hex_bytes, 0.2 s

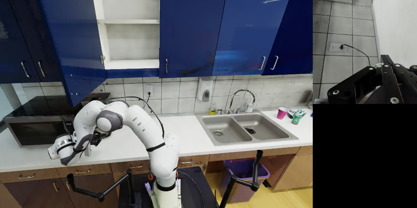R -391 722 854, 68 17 71, -2 98 -22, 0. Camera 1120, 0 47 88, 100 0 0

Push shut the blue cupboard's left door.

77D55172A8D985285AFF8
